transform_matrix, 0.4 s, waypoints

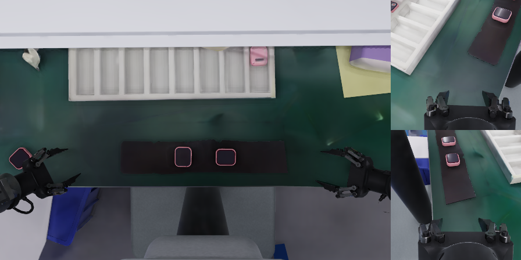R 165 -285 54, 10 62 -78, 99 -16 0, 72. L 179 318 59, 21 -43 -88, -90 -44 0, 67. Camera 301 -2 967, -5 2 -100, -1 -100 -2
right matrix: 0.124 0.987 0.104 0.165 0.771 -0.162 0.616 -0.285 0.625 0.004 -0.781 0.054; gripper: 0.072
left matrix: 0.386 -0.898 0.210 0.179 -0.791 -0.439 -0.426 0.318 0.475 -0.002 -0.880 0.059; gripper: 0.067

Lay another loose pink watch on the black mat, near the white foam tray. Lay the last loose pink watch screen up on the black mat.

right matrix: 0.213 0.963 0.164 0.152 0.757 -0.269 0.595 -0.426 0.617 -0.002 -0.787 0.049; gripper: 0.073
left matrix: 0.596 -0.736 0.321 0.173 -0.650 -0.677 -0.346 0.482 0.471 -0.002 -0.882 0.055
